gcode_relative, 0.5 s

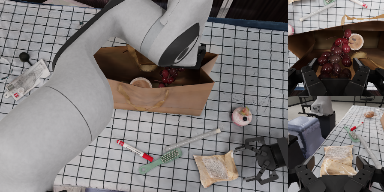R 301 -287 81, -32 85 -42, 94 35 0, 85. L 540 -29 302, -3 0 -100, -4 100 0, 69. Camera 187 18 1095, 29 4 -96, 12 -99 0

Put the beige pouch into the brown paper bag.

T1 G91 G1 X-4.3 Y10.4 Z-21.9
T2 G91 G1 X-0.6 Y0.0 Z-60.7 A0.0 B0.0 C0.0 S29.6
